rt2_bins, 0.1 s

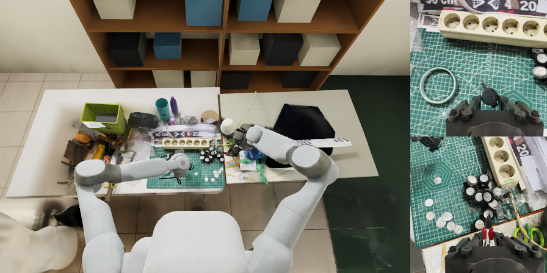R 542 -198 84, 8 33 -94, 97 -24 -1, 21. L 474 56 61, 31 4 -95, 12 -99 0, 31. Camera 59 -45 1292, 44 -2 -90, -1 -100 1

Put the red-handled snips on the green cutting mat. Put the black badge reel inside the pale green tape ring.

0 126 135 127 128 128 130 255 128 136 128 127 128 128 255
